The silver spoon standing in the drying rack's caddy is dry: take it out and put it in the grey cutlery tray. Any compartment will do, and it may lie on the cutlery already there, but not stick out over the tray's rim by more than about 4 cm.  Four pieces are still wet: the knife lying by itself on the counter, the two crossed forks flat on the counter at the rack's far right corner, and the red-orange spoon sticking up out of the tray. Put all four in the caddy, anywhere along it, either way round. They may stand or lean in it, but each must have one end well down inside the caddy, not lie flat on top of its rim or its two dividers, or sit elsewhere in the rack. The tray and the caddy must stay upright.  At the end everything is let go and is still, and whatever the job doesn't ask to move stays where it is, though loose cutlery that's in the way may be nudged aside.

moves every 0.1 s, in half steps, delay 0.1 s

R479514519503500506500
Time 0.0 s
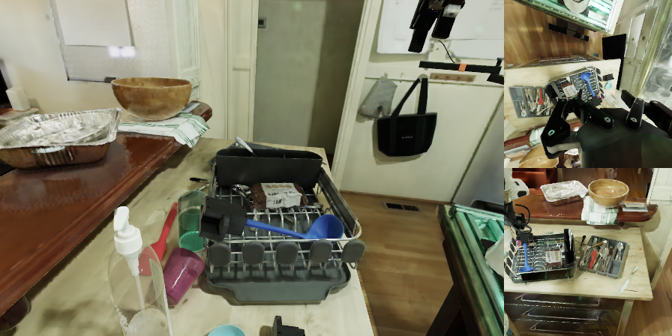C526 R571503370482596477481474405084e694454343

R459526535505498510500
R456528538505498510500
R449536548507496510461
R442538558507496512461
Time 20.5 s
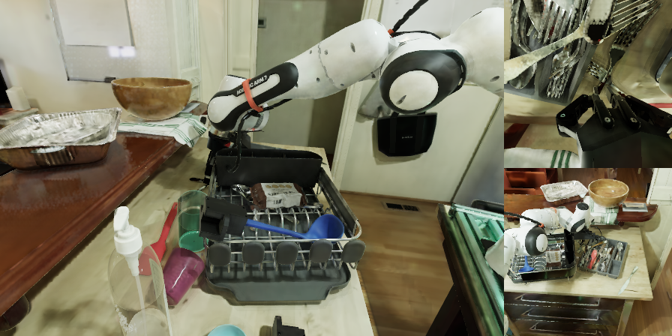C526 R466611446472596496501496400023e578510385

R476520511499504507500
R478520509497504506500
R478520509497504506500
R479520508497504506482
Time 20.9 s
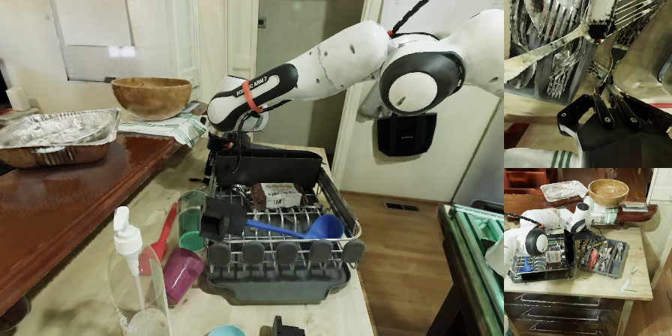C526 R465611446472596496501496400019e578511385

R480518509497504506482
R482518508497504506484
R483518509497504506487
R485518508499504504487
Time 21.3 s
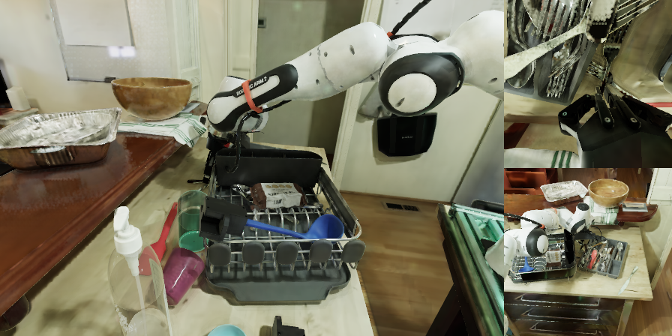C526 R464611446471595495501495400013e578512386

R486518509500502503487
R488518507
R489518506
R492516506
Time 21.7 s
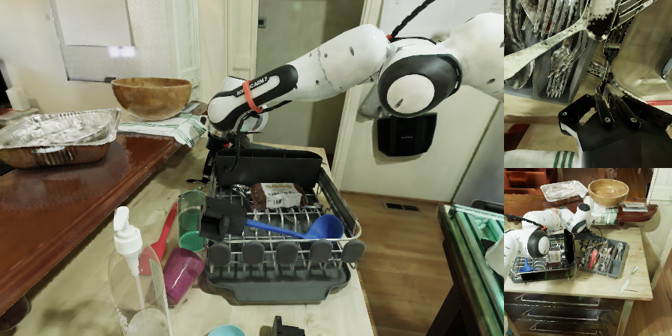C526 R464611446469595495500494400013e578513386

R492516506
R493502504502502504490
R492488506502502510490
R475478506502502516490
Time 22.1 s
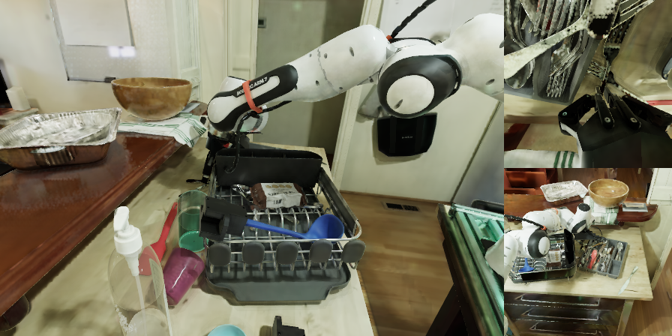C526 R463611447469595495499494400013e578513387

R458468507502500521490
R448454506501498523490
R439444506502498524490
R448424509502496516490
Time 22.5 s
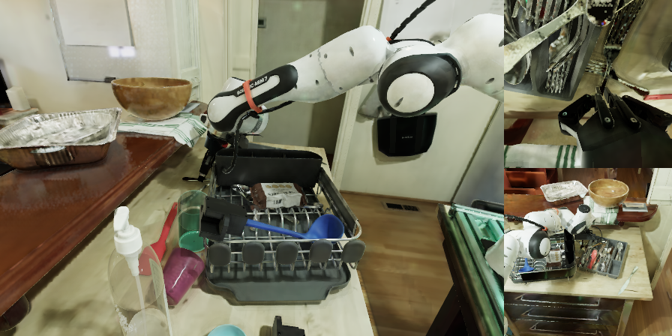C526 R460610447462592495498494400013e578513387

R459406511502496507490
R502404513503496497490
R541406514502496489490
R581402513500496492490
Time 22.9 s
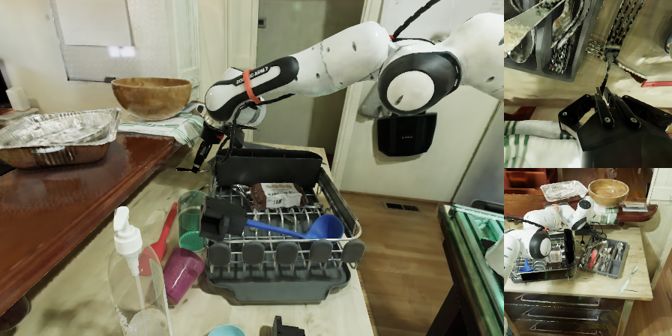C526 R456601448459591495499494400013e579511388

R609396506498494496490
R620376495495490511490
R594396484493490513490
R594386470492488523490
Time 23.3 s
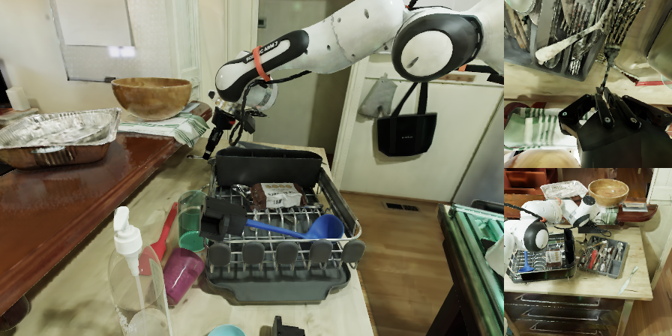C526 R466590453458591494499493400009e584496388

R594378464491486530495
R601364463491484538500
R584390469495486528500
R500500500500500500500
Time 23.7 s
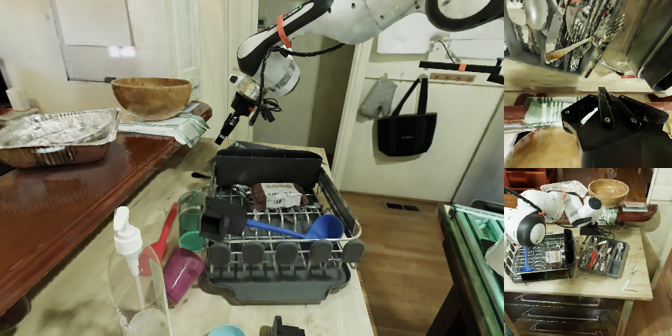C526 R476577452446583487505487401000e593480389

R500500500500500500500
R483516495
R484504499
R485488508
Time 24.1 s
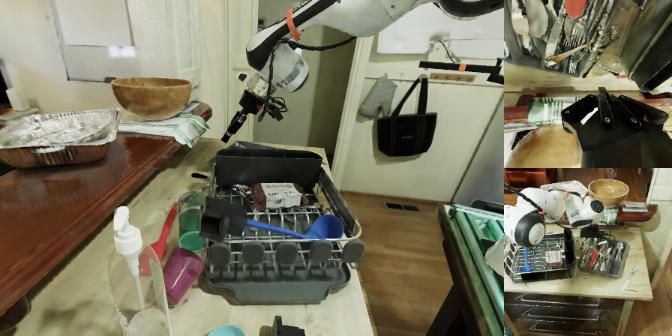C526 R480577451445582484506485401000e597475390

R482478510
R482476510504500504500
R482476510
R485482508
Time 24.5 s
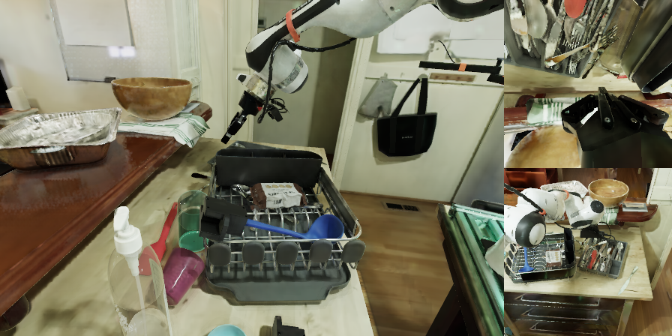C526 R479576451445582484506485401000e597476390

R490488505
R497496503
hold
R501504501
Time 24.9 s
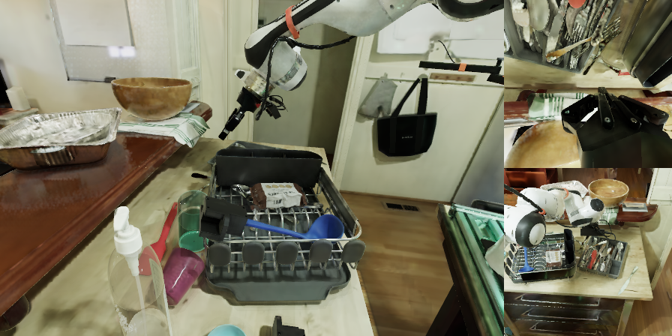C526 R477574452443581485506486401000e597476390

R501504501
hold
hold
hold
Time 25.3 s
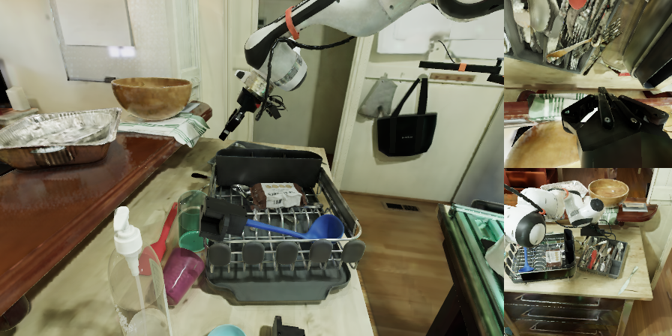C526 R478575452444581485506487401000e597476390

hold
hold
R489514500507502490528
R480530501513504480528
R465546500519506468525
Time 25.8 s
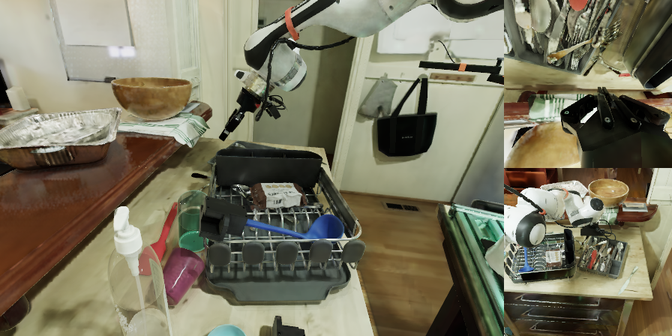C526 R478575453446583487505487401008e596477390

R452560499526508461516
R448566500527508460507
R450564500524506462500
R461556507520506467500
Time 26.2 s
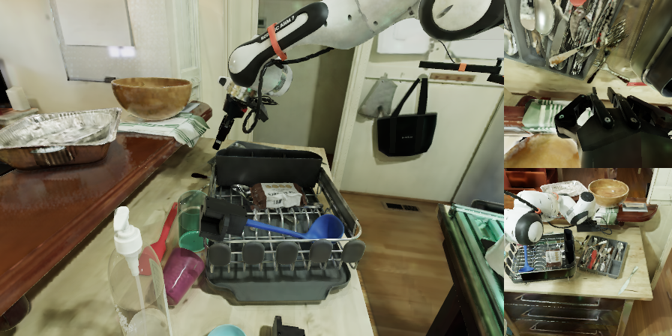C526 R472583451461592498500498400029e588484386

R475536512513504477500
R484528518509502481500
R489522517507502484500
R492518514508502486500
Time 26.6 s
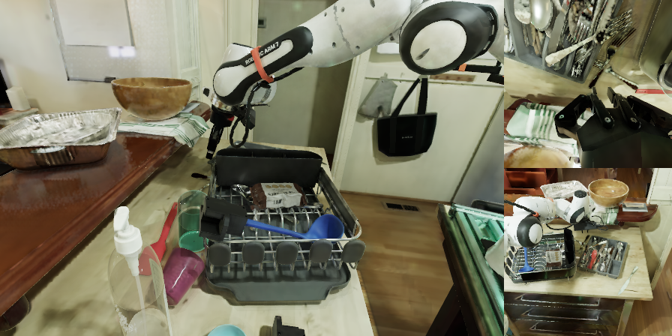C526 R468590452471596506498505400029e582495383

R492518509507502487500
R492518503507500487500
R493516502507500487500
R493514502505500489500
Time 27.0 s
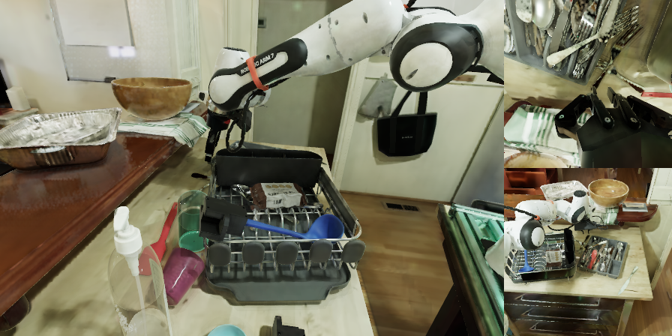C526 R466593453476597508497508400029e580501384

R494512503505500489500
R497508503504500490500
R500502503504500493500
R501498501503500494500
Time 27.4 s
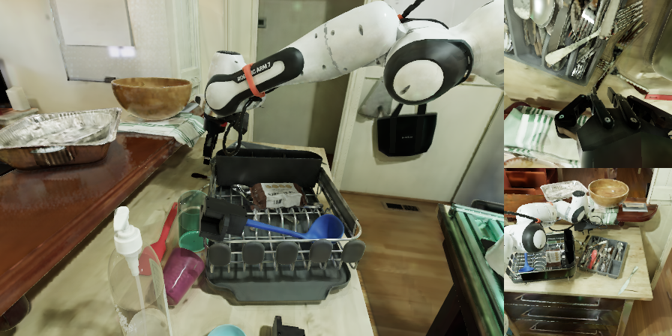C526 R465596453478597510497510400029e578506384

R506496500503500494500
R507494498503500494500
R507494498501500493500
R506496497
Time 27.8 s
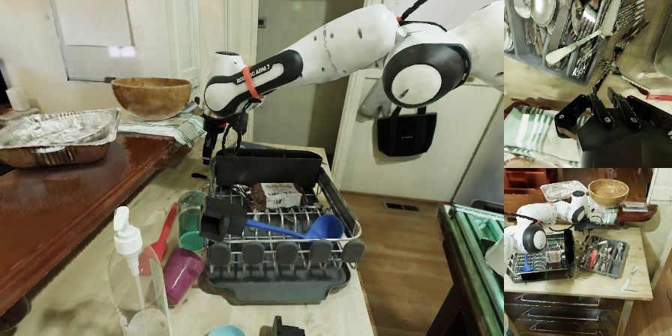C526 R465596454479597511497511401029e578507384

R503496497
hold
hold
hold
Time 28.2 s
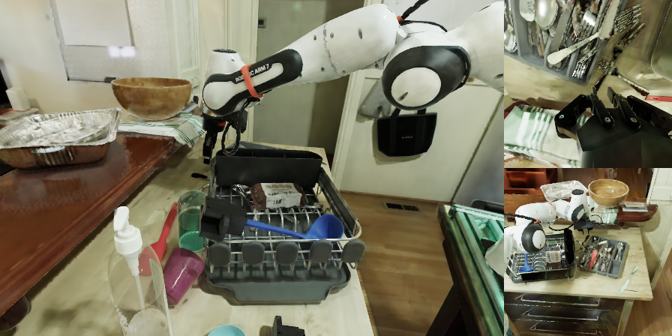C526 R466595453481598511498511401029e578507384

hold
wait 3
R501522496497502500500
R504546493494502500500
R504564493494502500500
